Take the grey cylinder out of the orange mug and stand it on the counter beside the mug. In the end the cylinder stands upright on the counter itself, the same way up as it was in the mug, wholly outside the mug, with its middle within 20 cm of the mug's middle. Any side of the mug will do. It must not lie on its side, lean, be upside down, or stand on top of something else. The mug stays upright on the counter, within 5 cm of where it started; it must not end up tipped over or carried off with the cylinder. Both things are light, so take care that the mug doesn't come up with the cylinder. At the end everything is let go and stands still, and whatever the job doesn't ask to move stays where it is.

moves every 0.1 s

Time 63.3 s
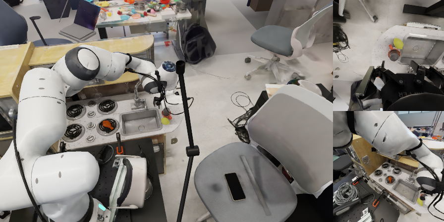C548 R500730460495598518405501469087e426606382

R504541509500503501500
R504532507
R503524507
R502513507
R501506507501502502500
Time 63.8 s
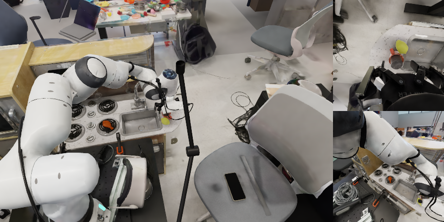C548 R501741461495598517405501469087e429615383

R501502506501503502460
R501500506501503502460
R501500504501503502460
R500500504501503502460
R500500502501502501460
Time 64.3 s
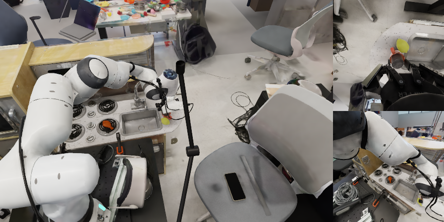C548 R501741462494598518405500470048e430615383

R500500501500501501460
R500499501500501500460
R499499500500500500465
R499500499500500500465
R499499499500499500465
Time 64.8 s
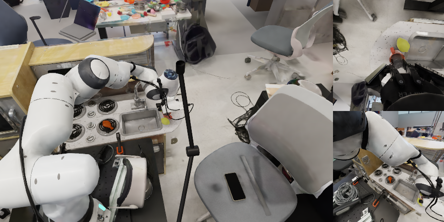C548 R501741462494598519404500471035e430616383

R499499499
R499499498
R499499498
R499499498
R498498498
R498496497
R497492495
R496488493
R497484494
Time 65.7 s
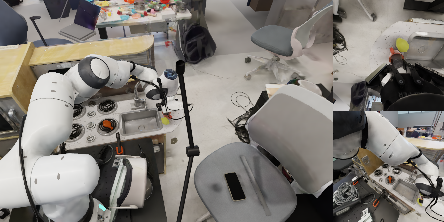C548 R501740462494598519404500471035e430614383

R497480495
R497478495
R497476495
R497476494
R498476494
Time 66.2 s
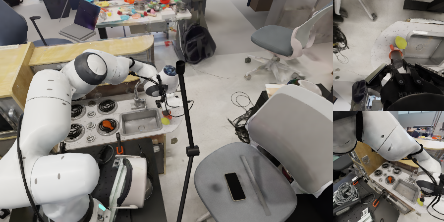C548 R501734463494598520404500471035e429609383

R498478493
R498479493
R497482492
R497485493
R497488493
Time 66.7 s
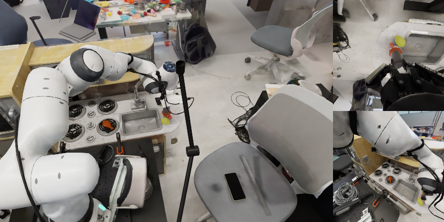C548 R501729463495598520404501471035e428606382

R497491493
R498493493
R498494493
R498495494
R498494494
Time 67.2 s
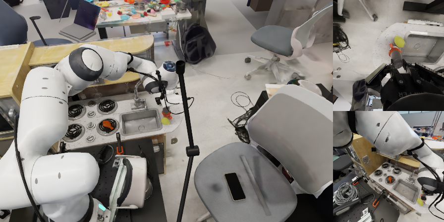C548 R501728462494598520404500471035e428605382

R498495496
R498496498
R499498499
hold
hold
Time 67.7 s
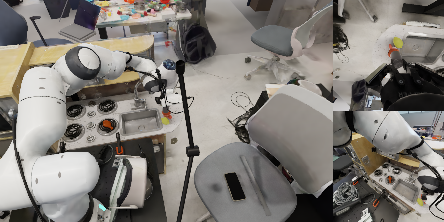C548 R500727461494598518405500470035e426604382

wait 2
R501500511
R501499519
R503499534
R505500545
R508505542
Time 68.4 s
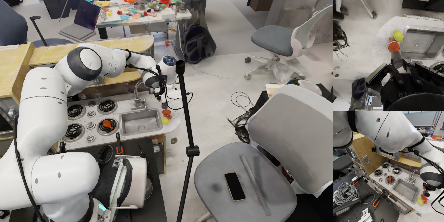C548 R499723469492598520405499470035e428606382

R511520540
R511531535497501498490
R510536531497501498490
R508540523498500498490
R506539516
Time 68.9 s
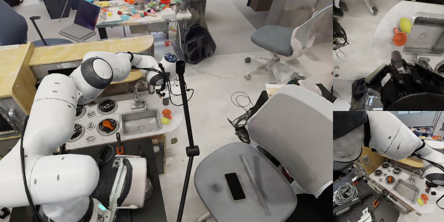C548 R500729478493598519404499471035e434616383

R505535511
R503530510
R503524509
R503520509
R503519508
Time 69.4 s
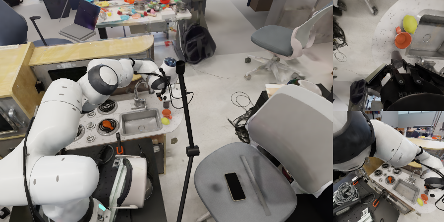C548 R501736479493598518405499470035e437623383

R502519508
R502520507e516516496
R502518506e516514497
R504515507
R505510507
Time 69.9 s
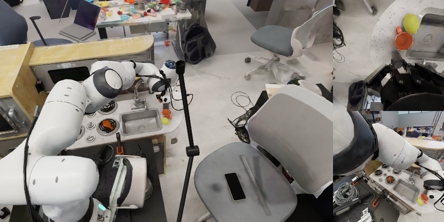C548 R500740479492598517405498469035e440626382

R505507508
R504507507
R503508507
R503508505
R503507503
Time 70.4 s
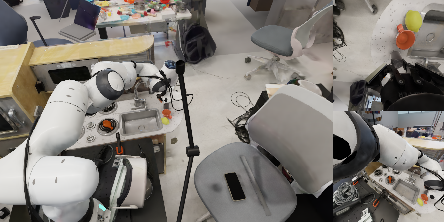C548 R501741480493598519404499471035e441627382

R502505502
R501502501
hold
hold
hold
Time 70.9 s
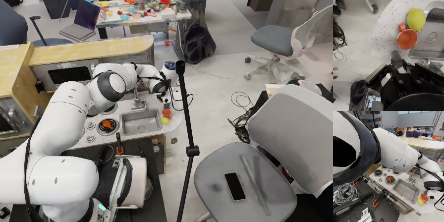C548 R501742481494598519404500471035e442628382

hold
R500499499499500500528
R500500499499500500528
R500499499499500500528
R499500499500500500521
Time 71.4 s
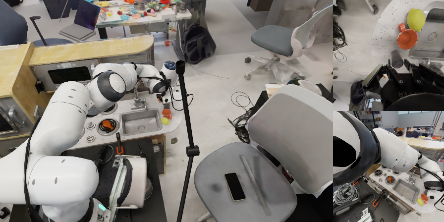C548 R502742481494598519404500471057e442628382

R499500499500500500511
hold
hold
hold
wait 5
R500492499500500500524
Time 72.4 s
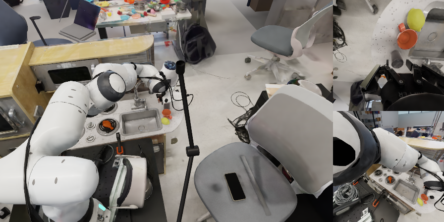C548 R501742481494598519404500471065e442628382

R500485498500500500524
R500469497500500501522
R499455495500500501512
R498445490
R496440484
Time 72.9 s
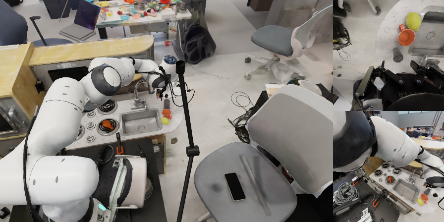C548 R504732481497598519404503472088e439621383

R495449480499499503500
R493459478499499504500
R493476481499499504500
R493488484498499503500
R493495488498498502500
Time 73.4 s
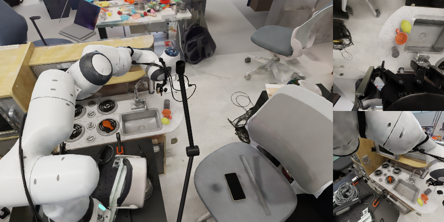C548 R504720478496598520404501473088e435610382

R494498492499498502500
R495497494499498502500
R496496496
R496495497
R497495498
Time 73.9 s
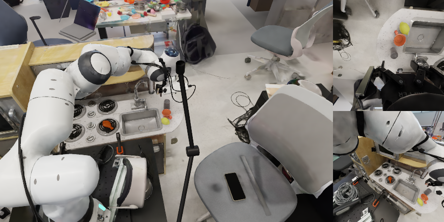C548 R503720476495598519404500472088e434608382

R498497499
R498499499
hold
R499502500
hold
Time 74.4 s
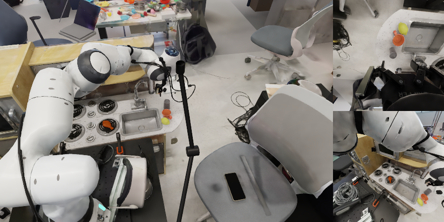C548 R502719476493598518404499471088e434607382

hold
R502500501
R502500501
R502500501
R502500501
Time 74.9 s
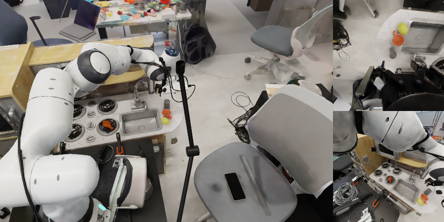C548 R502719476493598518404499471088e434607382

R502500501
R502500501
R502500501
R502500501
R502500501
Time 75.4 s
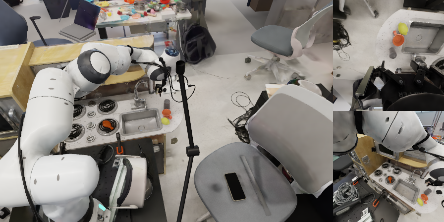C548 R502719475493598518404499471088e434607382

R501500502
R501500502
R501500502
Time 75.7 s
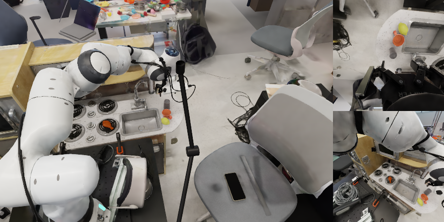C548 R502719475493598518404499471088e434607382

done
